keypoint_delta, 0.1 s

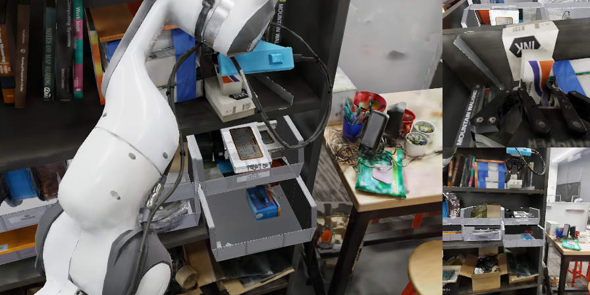R 11 528 844, -16 87 47, -97 -5 -23, 34. Camera 1013, 0 67 74, 100 0 0

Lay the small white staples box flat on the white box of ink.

R501505493469500489535504505
